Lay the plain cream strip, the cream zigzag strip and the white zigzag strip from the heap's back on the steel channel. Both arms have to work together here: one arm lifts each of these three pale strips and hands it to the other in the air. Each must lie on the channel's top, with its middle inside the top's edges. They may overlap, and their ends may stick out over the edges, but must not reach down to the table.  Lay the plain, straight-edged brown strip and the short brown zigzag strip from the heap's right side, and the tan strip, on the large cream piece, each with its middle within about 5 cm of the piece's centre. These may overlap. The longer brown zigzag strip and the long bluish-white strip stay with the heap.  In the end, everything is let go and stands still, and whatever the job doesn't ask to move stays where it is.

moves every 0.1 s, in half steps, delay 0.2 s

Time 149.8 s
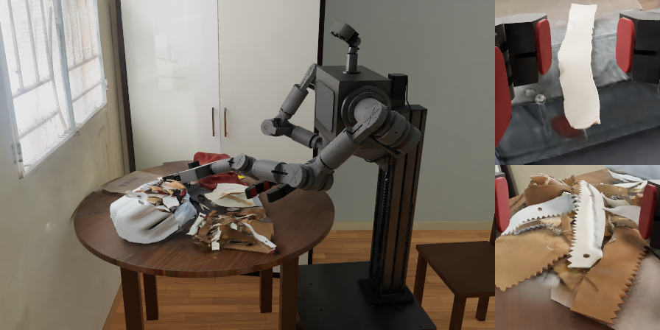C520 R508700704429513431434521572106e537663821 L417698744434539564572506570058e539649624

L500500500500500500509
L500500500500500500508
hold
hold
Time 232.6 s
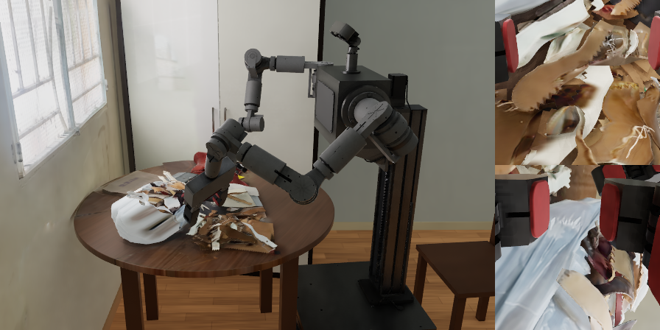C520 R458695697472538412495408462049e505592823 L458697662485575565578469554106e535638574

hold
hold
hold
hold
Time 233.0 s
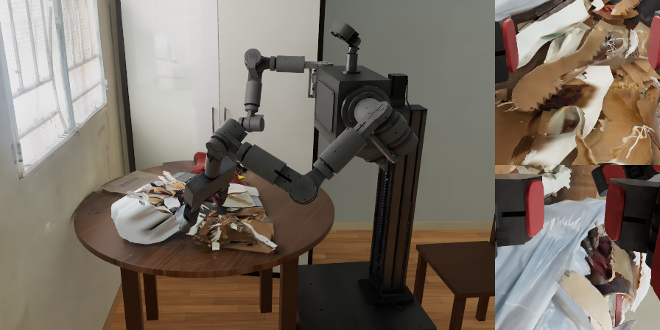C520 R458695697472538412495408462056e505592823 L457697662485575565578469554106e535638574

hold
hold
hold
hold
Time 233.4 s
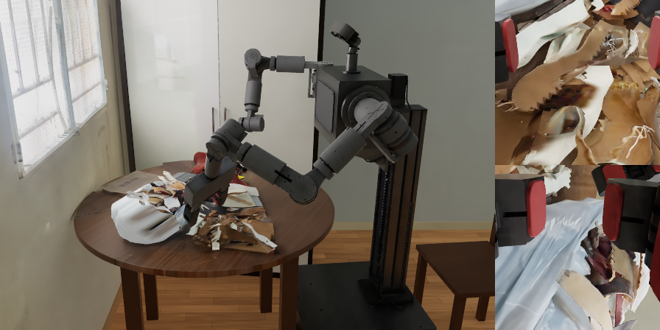C520 R458695697472538412495408462057e505592823 L457697662485575565578469554106e535638574

hold
hold
hold
hold
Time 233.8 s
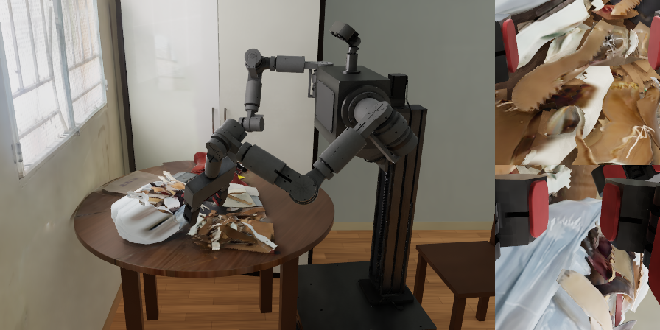C520 R458695697472538412495408462049e505592823 L457697662485575565578469554106e535638574

hold
hold
hold
hold
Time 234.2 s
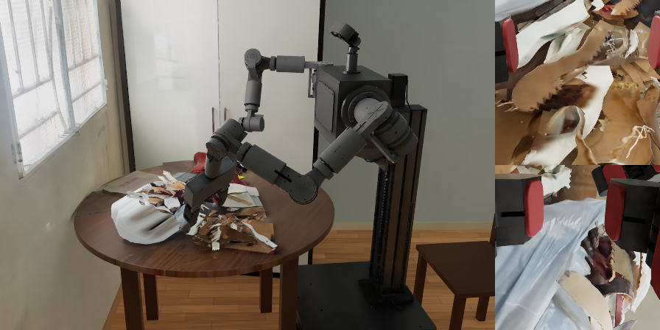C520 R458695697472538412495408462056e505592823 L457697662485575565578469554106e535638574

hold
hold
hold
hold
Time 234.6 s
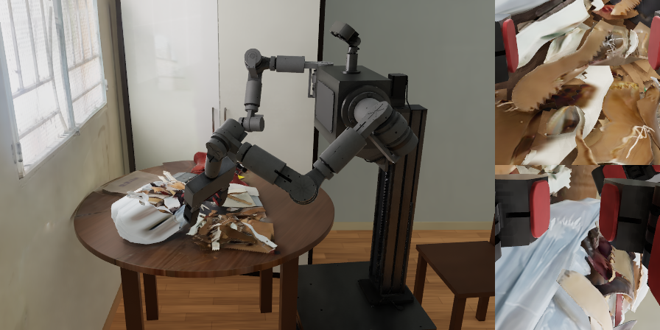C520 R458695697472538412495408462051e505592823 L457697662485575565578469554106e535638574

hold
hold
hold
hold
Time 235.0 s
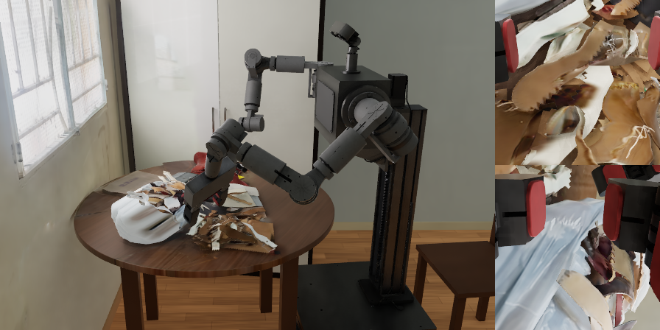C520 R458695697472538412495408462052e505592823 L457697662485575565578469554106e535638574

hold
hold
hold
hold
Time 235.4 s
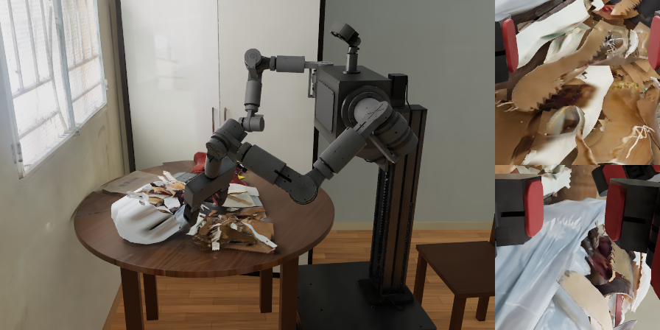C520 R458695697472538412495408462057e505592823 L457697662485575565578469554106e535638574

hold
hold
hold
hold
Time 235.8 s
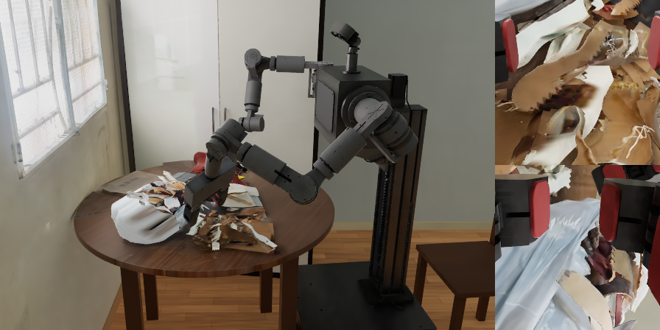C520 R458695697472538412495408462050e505592823 L457697662485575565578469554106e535638574

hold
hold
hold
hold
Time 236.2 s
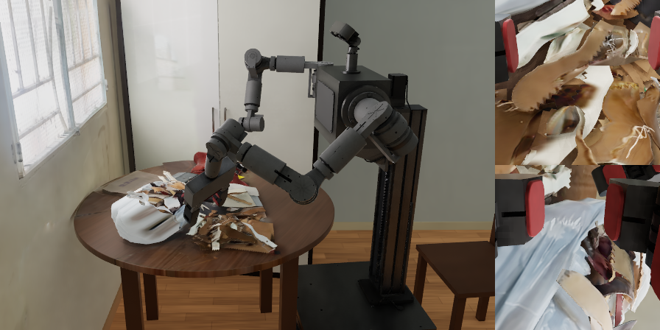C520 R458695697472538412495408462054e505592823 L457697662485575565578469554106e535638574

hold
hold
hold
hold
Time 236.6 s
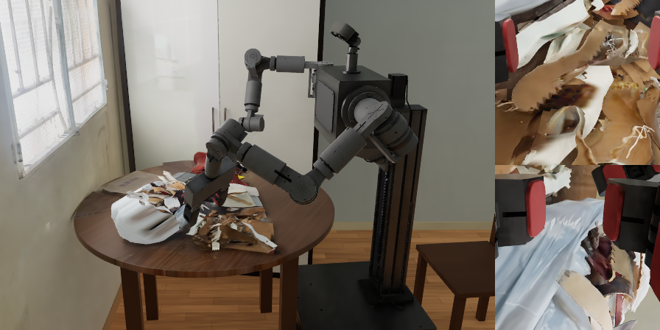C520 R458695697472538412495408462056e505592823 L457697662485575565578469554106e535638574

hold
hold
hold
hold
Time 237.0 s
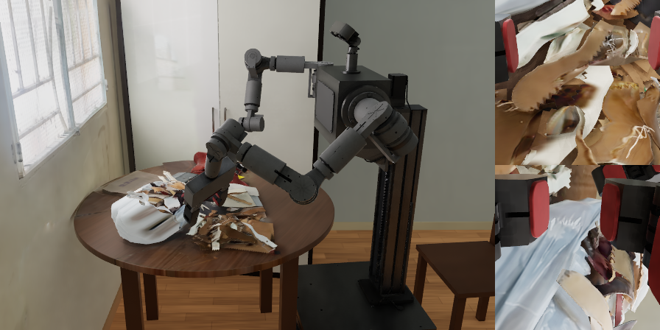C520 R458695697472538412495408462049e505592823 L457697662485575565578469554106e535638574

L498502500
L498504500
L498504500
L498506500
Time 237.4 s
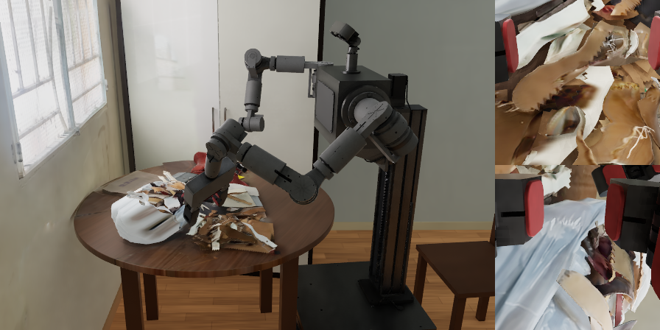C520 R458695697472538412495408462056e505592823 L457697662485574565578469554106e535638574

L498506500
L498504500
L498504500
L498506500
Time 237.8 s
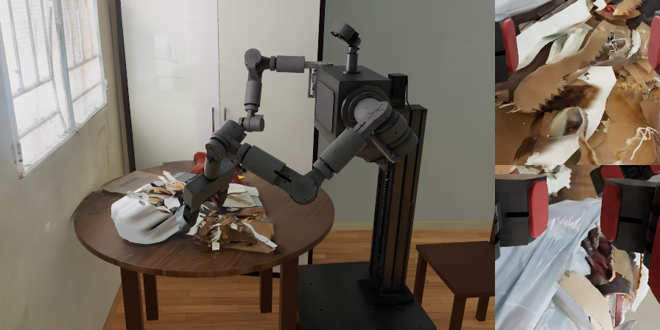C520 R458695697472538412495408462053e505592823 L457698662485574565578469554106e535639574

L498506500
L498504500
L498504500
L498506500
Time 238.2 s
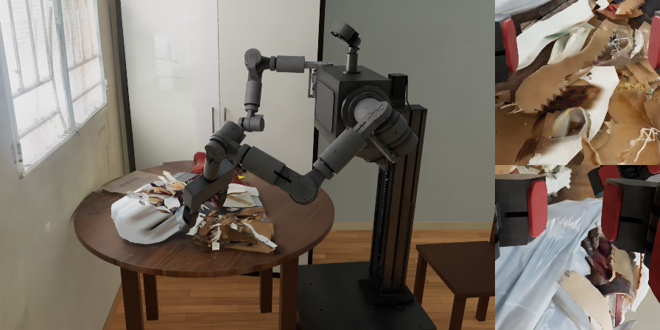C520 R458695697472538412495408462048e505592823 L457699662485574565578469554106e535639574

L498506500
L498504502
L500504502
L500504500
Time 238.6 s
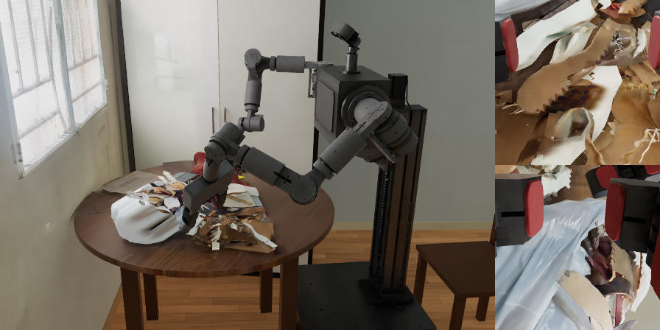C520 R458695697472538412495408462057e505592823 L456700662485574565578469554106e535639574

L498506500
L498506500
L500504502
L500504502
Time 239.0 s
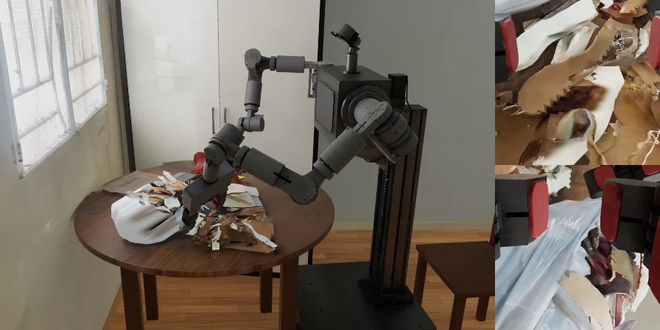C520 R458695697472538412495408462056e505592823 L456701662485574565578469554106e536639575

L498506500
L498506500
L498506500
L498504500
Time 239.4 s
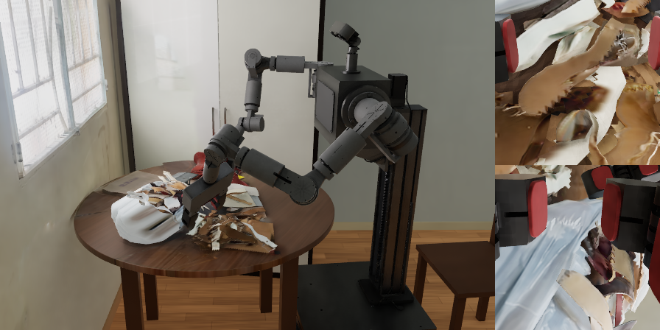C520 R458695697472538412495408462050e505592823 L456702662485574565578469554106e536639575

L498504500
L500504502
L500504502
L498504500
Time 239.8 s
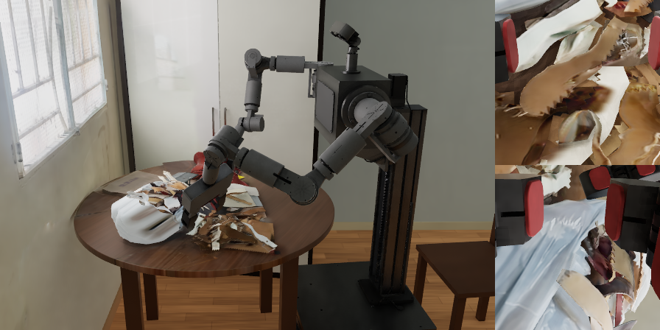C520 R458695697472538412495408462057e505592823 L455703662485574565578469554106e536640575

L498504500
L500506500
L500506500
L500506500
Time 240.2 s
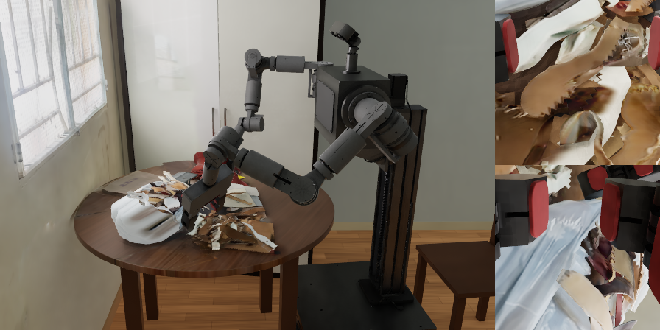C520 R458695697472538412495408462056e505592823 L455703663485574565578469554106e536640575

L498506500
hold
L500502500
L500504500
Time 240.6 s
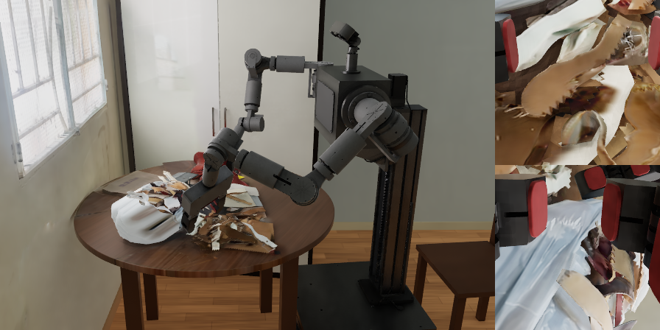C520 R458695697472538412495408462048e505592823 L455705663485574565578468554106e536640575

L500506500
L500506500
L500506500
hold
